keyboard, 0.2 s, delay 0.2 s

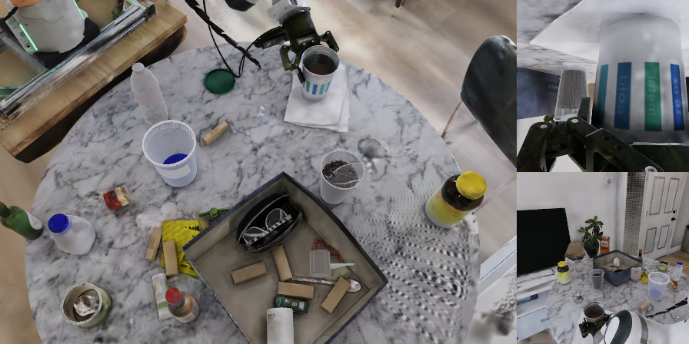R 159 825 696, 36 41 -84, 92 1 40, 88. Camera 897, 0 89 45, 100 0 0

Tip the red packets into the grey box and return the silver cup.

> d2 f1 x6
